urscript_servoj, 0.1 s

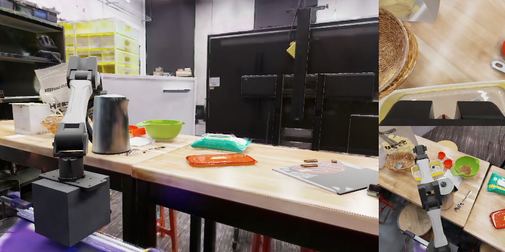R joints 40 140 126 -41 1 0, 449 369 55, 46 36 -81, 63 -78 2, 3. Camera -469 -600 252, 88 45 -14, 46 -89 2
servoj([0.6932, 2.4374, 2.2078, -0.7117, 0.0185, 0.0001])
rq_move(243)

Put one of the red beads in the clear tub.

servoj([0.6979, 2.4784, 2.1730, -0.6545, 0.0163, -0.0115])
rq_move(189)
